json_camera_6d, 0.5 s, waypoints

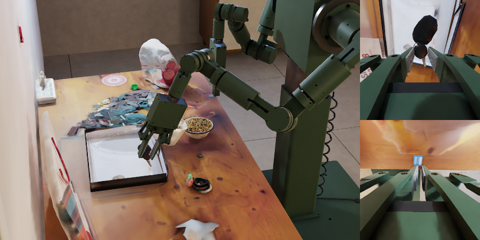R 146 -116 2315, 0 86 51, -23 -50 84, 8. L -105 105 1811, -39 78 49, 89 17 43, 32. Camera 1106, 0 -86 -51
{"right": {"position": [0.146, -0.116, 2.315], "rotation": [-0.973, 0.114, -0.199, -0.229, -0.499, 0.836], "gripper": 0.008}, "left": {"position": [-0.105, 0.105, 1.811], "rotation": [-0.256, -0.602, 0.756, 0.885, 0.168, 0.434], "gripper": 0.032}}

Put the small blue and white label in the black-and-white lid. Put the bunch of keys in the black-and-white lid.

{"right": {"position": [0.146, -0.116, 2.315], "rotation": [-0.974, 0.114, -0.198, -0.228, -0.500, 0.836], "gripper": 0.010}, "left": {"position": [-0.195, 0.084, 1.870], "rotation": [-0.079, -0.621, 0.780, 0.844, 0.374, 0.384], "gripper": 0.020}}
